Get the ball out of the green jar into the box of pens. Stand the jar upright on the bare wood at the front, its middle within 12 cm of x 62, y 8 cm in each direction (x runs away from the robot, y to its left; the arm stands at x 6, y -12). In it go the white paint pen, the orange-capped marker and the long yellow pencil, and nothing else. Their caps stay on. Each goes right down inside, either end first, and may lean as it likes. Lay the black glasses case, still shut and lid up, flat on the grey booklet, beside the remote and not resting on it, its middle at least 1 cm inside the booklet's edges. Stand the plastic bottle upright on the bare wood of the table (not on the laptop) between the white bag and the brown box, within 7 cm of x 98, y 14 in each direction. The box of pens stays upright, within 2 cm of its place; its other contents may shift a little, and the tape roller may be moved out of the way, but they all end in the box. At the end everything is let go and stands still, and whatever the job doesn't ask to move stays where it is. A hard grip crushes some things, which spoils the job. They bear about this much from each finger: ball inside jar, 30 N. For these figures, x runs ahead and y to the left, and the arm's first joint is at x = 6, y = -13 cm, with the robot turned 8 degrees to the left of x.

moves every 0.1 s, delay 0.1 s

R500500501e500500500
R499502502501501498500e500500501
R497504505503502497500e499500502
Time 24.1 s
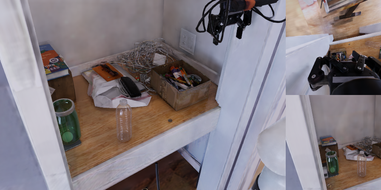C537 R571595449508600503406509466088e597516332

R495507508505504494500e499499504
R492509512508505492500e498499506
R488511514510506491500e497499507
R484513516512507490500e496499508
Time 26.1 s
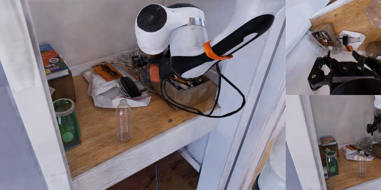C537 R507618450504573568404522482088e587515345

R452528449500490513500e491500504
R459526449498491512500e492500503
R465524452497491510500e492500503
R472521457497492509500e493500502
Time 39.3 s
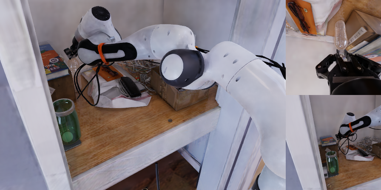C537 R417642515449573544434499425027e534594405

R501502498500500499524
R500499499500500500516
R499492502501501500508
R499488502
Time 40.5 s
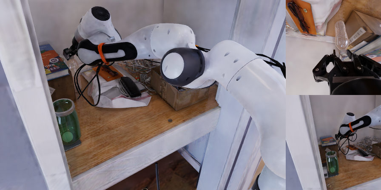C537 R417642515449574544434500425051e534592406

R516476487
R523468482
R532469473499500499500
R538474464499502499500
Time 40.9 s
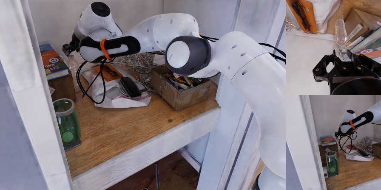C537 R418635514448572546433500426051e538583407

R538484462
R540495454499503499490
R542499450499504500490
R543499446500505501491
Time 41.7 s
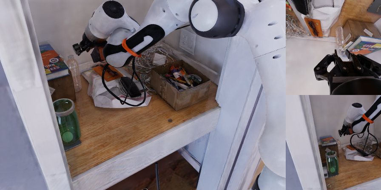C537 R435628498452570553427501432038e549550399

R527494452500503501500
R522496448499503501500
R517499443499502502500
R513502437500502502500
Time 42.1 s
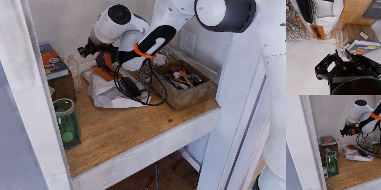C537 R442626488454568557423502436035e549540388

R509503446
R502505445
R496507444498499501500
R492511440498499501500
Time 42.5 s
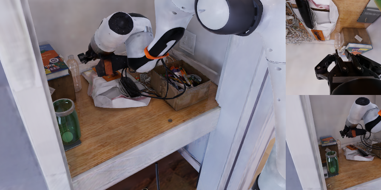C537 R445626476456567560421502439035e547534378

R492511449
R491512449
R491512449499499500500
R491513445
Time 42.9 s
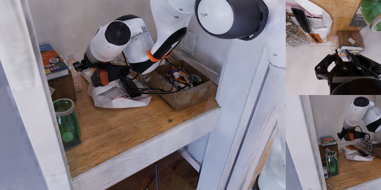C537 R442628464455566560420500440035e545532371

R492511453
R491511451
R492512450500499499500
R491514447
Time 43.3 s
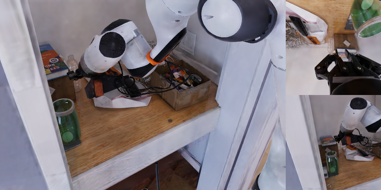C537 R440631453455566560420499441035e544530366

R492513452
R491514456
R492515462
R493515466
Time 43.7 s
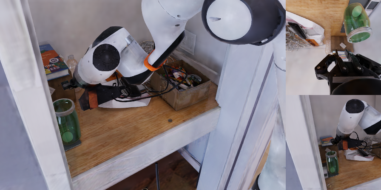C537 R437634443455566561419499441035e544530362

R493514468
R493513471
R493513473
R493512475
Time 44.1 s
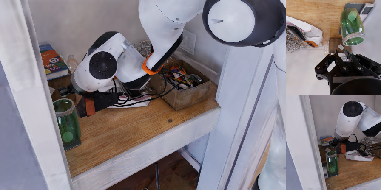C537 R435636438455566561419499442035e543530361

R494513476500498499500
R494513477
R493514477
R493513479500497498500
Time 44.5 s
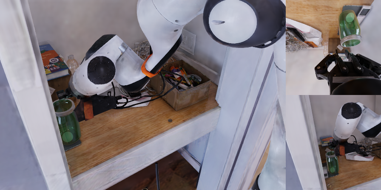C537 R435637435455565561418498442035e543530360

R494512481500497498500
R495511483500497498500
R496511484500497498500
R496510485500497498500
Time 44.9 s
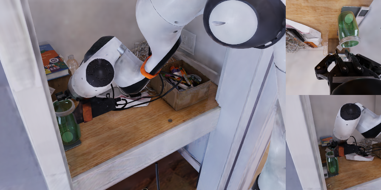C537 R434638434455565562418499442035e542530360

R496510484499497498500
R496509487499498498500
R498506492
R499503497
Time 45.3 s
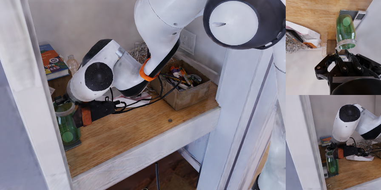C537 R433640431455566560419499441035e542530359

hold
R501500502
R501499502
hold
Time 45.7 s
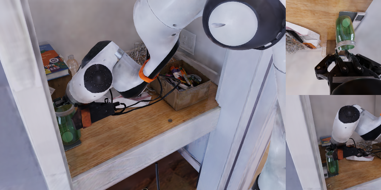C537 R433641430455566560419499441035e542530359

hold
hold
hold
hold
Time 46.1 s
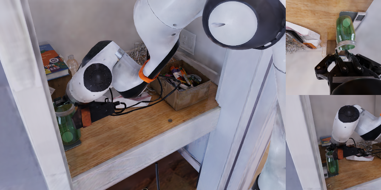C537 R433641431456566560419500441035e542530360

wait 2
R498507507
R496515514500502500500
R494523518
R491528520500502501500
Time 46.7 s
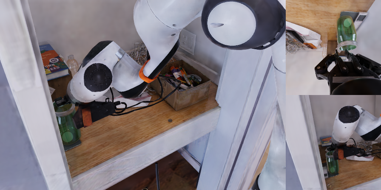C537 R434642432457567561419501441035e541531360

R488528516
R486526511
R486518506
R487510503
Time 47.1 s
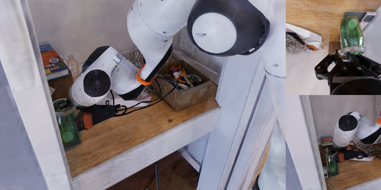C537 R434649436459567562418502443035e537535362

R489505501
R492504501
R493503501
R493503501
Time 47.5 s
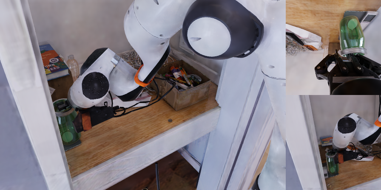C537 R433650437459567562418502443035e535536363

R494503501
R495503501
R497502500500501501465
R499501500500501500465
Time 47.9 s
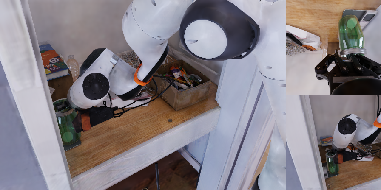C537 R431651437457566561418500443034e534537363

R500499500500500500467
R501500499500500500477
R502501499500500499481
R502501499500500499481
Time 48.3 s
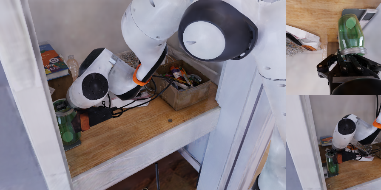C537 R430651437457566561418499443019e534538363

R502500499500500499481
R502500499
R502500499
R502500499
R502501499
R502496499
R502491499
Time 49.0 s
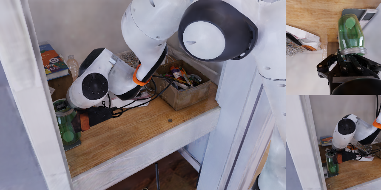C537 R430651437457566561418499443019e534538363

R503483500
R504474500
R507463503
R510453505
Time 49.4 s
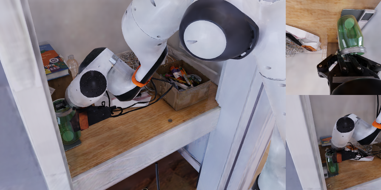C537 R430649437457567560418500443017e535537363

R512445506502500501484
R513441506501500502485
R512452504501501502485
R511464503501501501485
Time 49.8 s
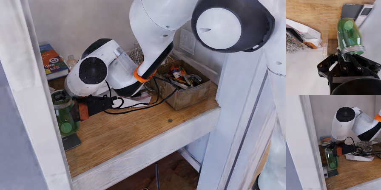C537 R431639438457567561418500442015e539533362

R509476501
R507483501
R505485502
R503484502
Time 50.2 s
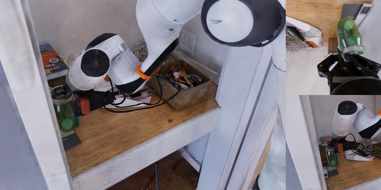C537 R433636438457568560418500442015e543530362

R503484503
R502487502
R502493500
R501498499
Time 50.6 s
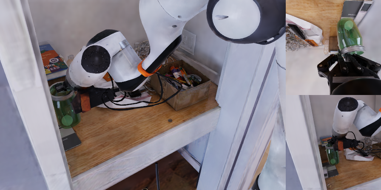C537 R434632439457566561418500443015e545529361

R500502499
R499503500
R498503501
R498502501
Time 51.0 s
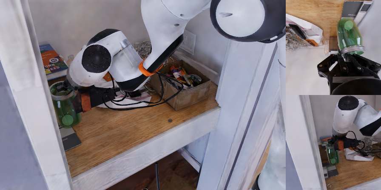C537 R434632438457566561418500443015e546528361

R498501501
R498501501
R498501501
R498501501
R498501501
R507497511501498497490
R516493520502496494490
R525489529503495492490
R531485533502494491490
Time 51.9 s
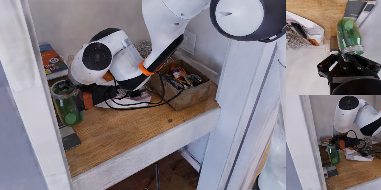C537 R436631442459567562419504442015e546528362

R534482532502493491490
R526484519501493493490
R527484516501493493490
R528485515501493492490
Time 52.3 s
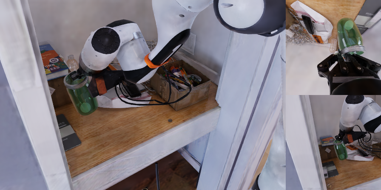C537 R445628453464569563422514439015e550527365

R531484519501492491490
R525487514501493494490
R528487516501493493490
R530488517501492492490
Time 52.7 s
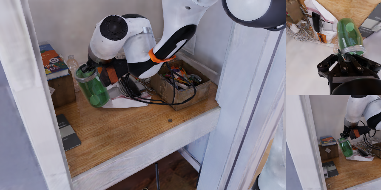C537 R453625461467571562427522436015e554525367

R533488520502491490490
R526489514501493492490
R528489515502493491490
R530490516502492490490
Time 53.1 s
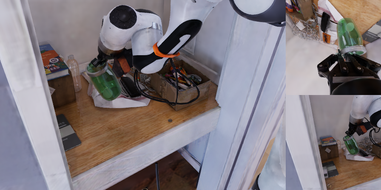C537 R461622469470573561434531432015e558524368

R535491520503491488490
R529492515503493491490
R531492516503493490490
R532491516503493488490
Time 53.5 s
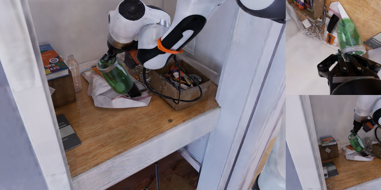C537 R470621476474575561443539428015e561523369

R536491520503492487490
R528491514503494490490
R530491516503493490490
R532491517503493488490
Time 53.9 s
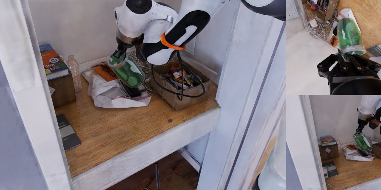C537 R479620483479576562453547426015e563523370

R536491521503492486490
R528491516503494490490
R528490518503493490490
R529490520504493489490
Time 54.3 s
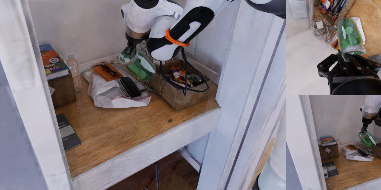C537 R488619489484576563464554424015e565523371

R534489524504492487490
R526490519504494490490
R527489522504494489490
R528488525504493488490
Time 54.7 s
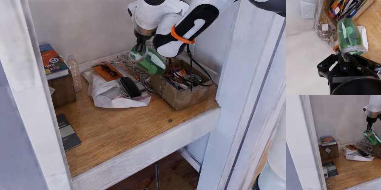C537 R497618495488576563475560424015e567523372

R532488530505492486490
R525489525504494489490
R526492527504494489490
R526496530505493488490
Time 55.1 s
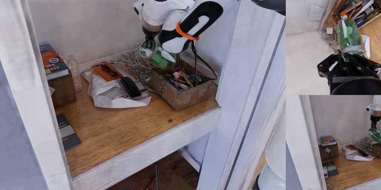C537 R506616501492576565488564424015e569523373

R530499535505492486490
R524500530505493489490
R524503533505493489490
R524506535506492488490
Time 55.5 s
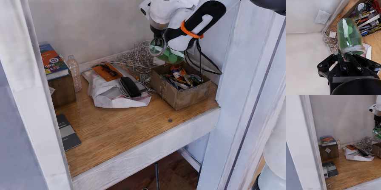C537 R515617508497575566499566425015e570523376

R526508539507491487490
R519506534506492490490
R519507535506492491490
R520508537506491490490
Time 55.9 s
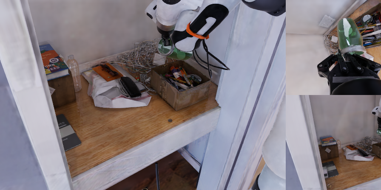C537 R524620515502574568511567427015e569526380

R524509540506490488490
R518506534505492491490
R518511534507491488490
R518515534510491485490
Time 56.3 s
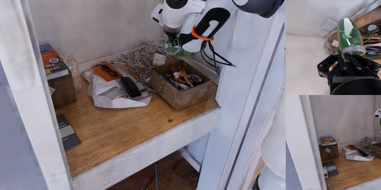C537 R532623522505572570522567429015e568529385

R511512528509492487490
R502516519511495488490
R491518511514496487490
R484519505517497486490
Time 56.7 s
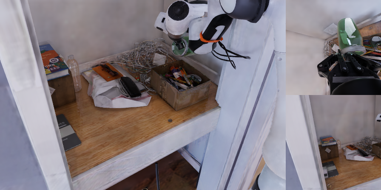C537 R538629528511565575536568436015e564533389

R483520503518498485490
R484518503519499484490
R486516503519499484490
R488513503519499485490
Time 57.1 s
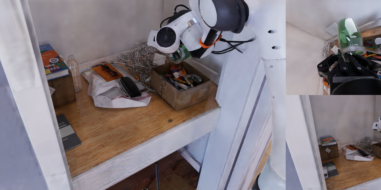C537 R534637526519551584549569446015e553537389

R490511501518499485490
R492509499518499485490
R493507497517499486490
R493505496517498486490
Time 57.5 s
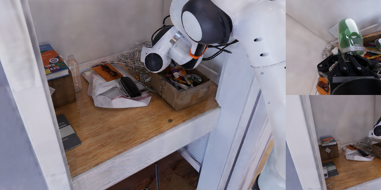C537 R531643525527535590559568456015e544543388

R493503496517497486490
R493500497517497485490
R492498497518497485490
R491496497518497485490
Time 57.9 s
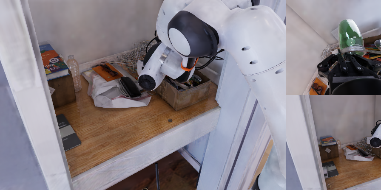C537 R529646522531519593569563464015e536550387

R490494497518497486490
R490490497517497486490
R490485498516497487490
R490481499516497488490
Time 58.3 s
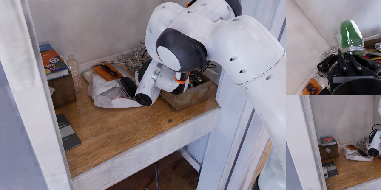C537 R527648519532502595578556473014e529556385

R490478500516497488490
R491480502512497491490
R493484504509498494490
R494486505506498496490
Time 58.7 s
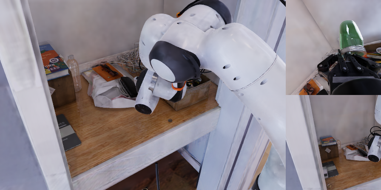C537 R525645518530489595583551479014e525561383

R496487506505498497490
R496487505505498498490
R496488505504498498490
R495490504504498498490
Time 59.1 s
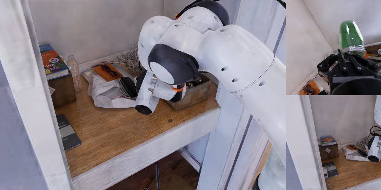C537 R525644518530487595584550481014e524562383

R495494502502498499490
R497498501
hold
hold
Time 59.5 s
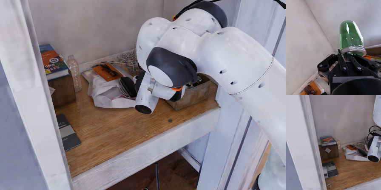C537 R524642519529484594585549483014e524562382

hold
hold
hold
hold
hold
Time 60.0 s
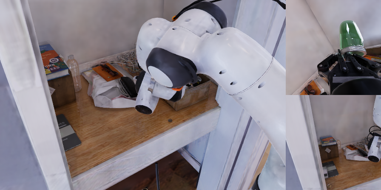C537 R524642519528484595585549483014e523563382

hold
hold
R504497502496501504490
R505494503493501507490
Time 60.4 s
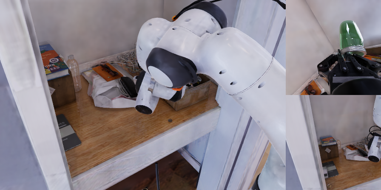C537 R524642519528484595585550484014e524562382

R508488506487501513490
R510482508482500517490
R512476508479500520490
R514473506478500522490
